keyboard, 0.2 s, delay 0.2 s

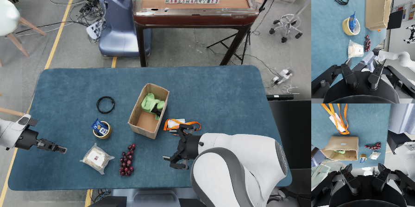R 48 588 87, -64 75 19, -28 1 -96, 85. L -400 708 83, 74 63 -22, 61 -77 -18, 71. Camera 880, 0 92 39, 100 0 0

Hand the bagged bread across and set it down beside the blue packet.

L> w1 x1
